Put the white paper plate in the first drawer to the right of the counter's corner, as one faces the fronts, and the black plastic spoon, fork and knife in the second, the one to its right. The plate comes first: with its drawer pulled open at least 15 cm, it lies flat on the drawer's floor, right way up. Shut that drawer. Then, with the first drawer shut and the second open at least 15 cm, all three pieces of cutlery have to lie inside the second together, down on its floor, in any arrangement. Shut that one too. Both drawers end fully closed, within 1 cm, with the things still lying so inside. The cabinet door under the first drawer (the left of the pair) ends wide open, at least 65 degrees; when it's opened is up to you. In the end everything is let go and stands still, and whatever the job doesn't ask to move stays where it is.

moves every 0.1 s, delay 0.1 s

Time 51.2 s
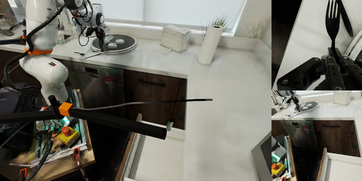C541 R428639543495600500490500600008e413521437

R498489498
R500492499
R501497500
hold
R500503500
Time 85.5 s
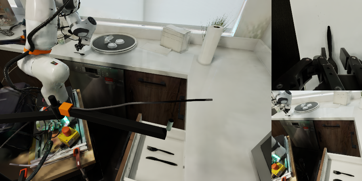C541 R373641555443576532550500587030e407522441

R497530509
R501528509
R503524509
R504519509502500498500
R503515509502500497500
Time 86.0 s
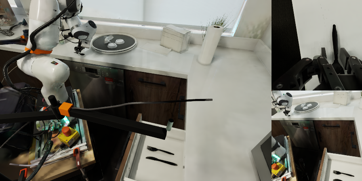C541 R371648555442576530549503587030e408525444

R503511509503500497500
R503510508503500497500
R502509508503500498500
R502509508502500498500
R502509507
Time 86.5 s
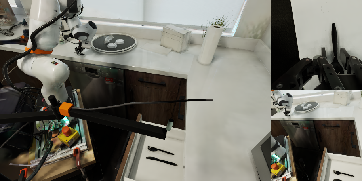C541 R372649556442576531549502587030e408526446

R501508507
R500506505
R499503503
hold
hold
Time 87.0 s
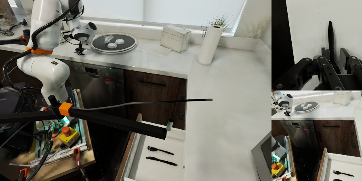C541 R372651558443576532549500587030e409527447

hold
hold
hold
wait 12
R500501499500500500470
R500502499500500500470
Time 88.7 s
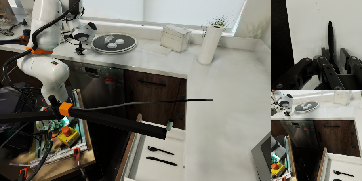C541 R372651558443576532549500587027e409528447

R500502499500500500473
R500502499500500500483
R499502499500500500489
R499502499500500500489
R499495499500500500489
R499488499
R499474498
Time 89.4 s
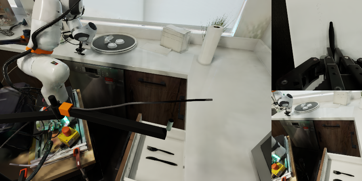C541 R372650558443576532549500587011e409527446

R499460498
R499452498500500500491
R498450497500500500493
R499461495499499500493
R499474494499499500493
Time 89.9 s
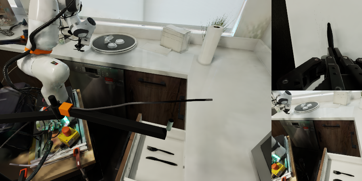C541 R372640559444576533550499587008e407524443

R500485494
R500490496
R500492497
R500490498
R501490499
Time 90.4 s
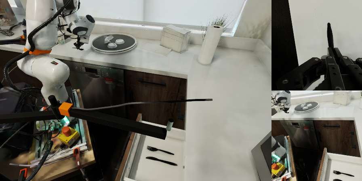C541 R372638557444577532549500587008e406521440

R501491500
R500494500
R499498500
hold
R499503500
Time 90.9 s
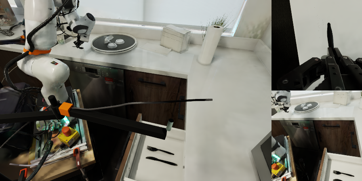C541 R372635557444576532549500587008e405520439

R499503500
R499503501
R499502501
R499502502
R500501502
R500501502
R500501502
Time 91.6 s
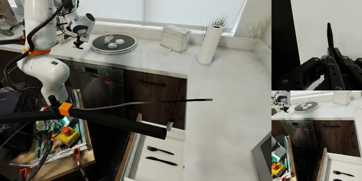C541 R372636557444576531549500587008e405520439

R500501502
R500501502
R500501502
R500501502
R500501502
R500501502
R500500502
R501500502
R501499502
R501499503
R515499492501503500493
R529499481500506499493
R543498469500508499493
R551495458500509498493
R561491445500511497493
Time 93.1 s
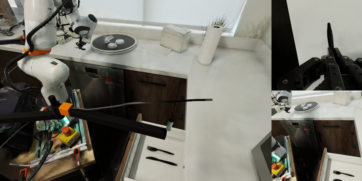C541 R382638554446577534555500584008e406519436

R568489435500513497493
R572488426500514497493
R572488422500515497493
R570488419499515498493
R566488418499516499493
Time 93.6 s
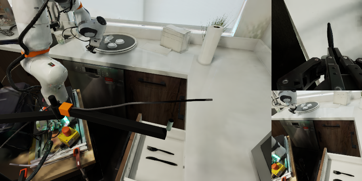C541 R411637535458580543570498571008e405512422

R562488418499516500493
R560489419499516501493
R557490419498517501493
R556490420498517502493
R554492419498518502493
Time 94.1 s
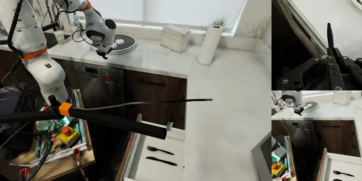C541 R440636509471582549585499552008e401507409

R552493417497518502493
R550494416496519502493
R548495416495520503493
R545495416495522504493
R543496416495523504493
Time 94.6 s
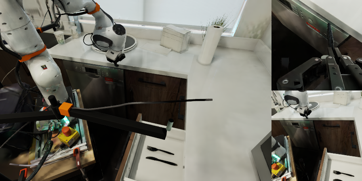C541 R466635480484585550596502527008e399506400

R541497415495524504493
R539498415495525505493
R536499414495526505493
R534500413495527504493
R531501412494529504493
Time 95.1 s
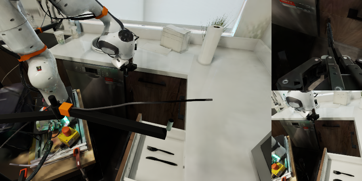C541 R486636449498588547600506493008e398506395

R530502411493530503493
R527504409493532502493
R525506409493534501493
R521508407493535501493
R518511406492536501493
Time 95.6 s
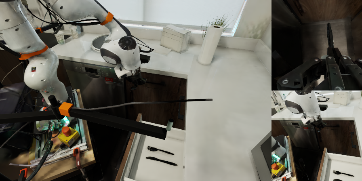C541 R501637415515592537588505452008e399506392

R515513405493537500493
R513515405494538499493
R512516405495538497493
R512517406496538496493
R513518408498538495493
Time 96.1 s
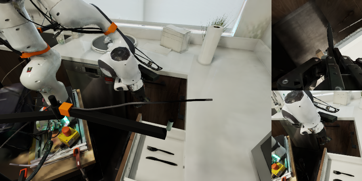C541 R509641379532593518555497416008e405507390

R516519409500537493493
R518520411501535492493
R519522411501533491493
R520525412501531490493
R521527414501530490493
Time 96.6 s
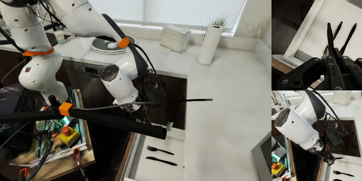C541 R515646347547588501510496401008e419511387

R521531419502527489493
R520535423502525489493
R517541443502517491493
R515545461502511493493
R518555477501505496493
